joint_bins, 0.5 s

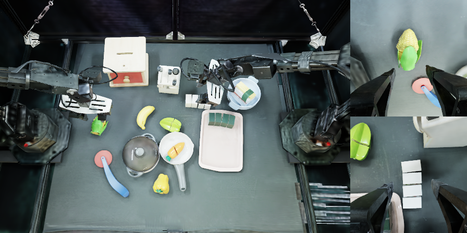R joints -24 1 34 18 27 -30, 136 -81 86, 6 49 -87, 99 -12 0, 55. L joints 11 -22 51 1 59 -74, 39 270 86, 1 0 -100, -11 -99 0, 47. Camera -303 7 900, 40 -1 -92, 0 -100 1

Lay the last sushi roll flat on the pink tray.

129 128 129 128 128 129 236 128 128 128 128 128 128 198
